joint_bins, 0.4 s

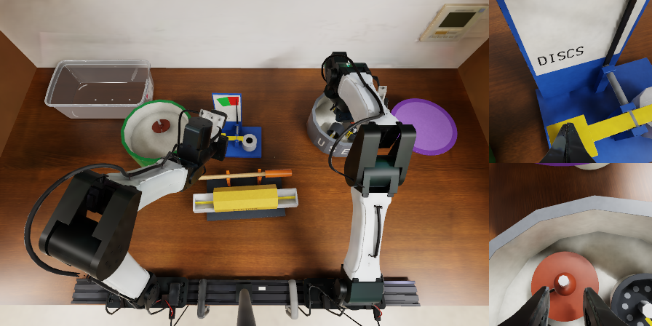R joints 1 143 124 -65 39 102, 510 -349 83, 10 -63 -77, -96 15 -24, 25. L joints -22 104 49 16 -3 -1, 430 85 84, 73 -25 -64, -31 -95 1, 0. Camera 43 1 785, 39 1 -92, 1 -100 0

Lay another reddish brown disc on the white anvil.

125 133 132 127 128 127 71 128 128 128 128 128 128 0
